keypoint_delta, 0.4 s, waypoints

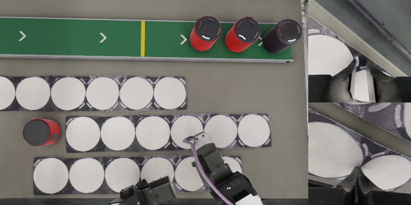R 202 862 -139, -5 99 14, 90 -2 44, 0. L -5 858 -196, 21 94 -26, -75 -2 -66, 18. Camera 878, 3 99 10, 100 -3 0

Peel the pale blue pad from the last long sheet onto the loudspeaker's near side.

R499507499496500500496501500 L503490501503500500510498506
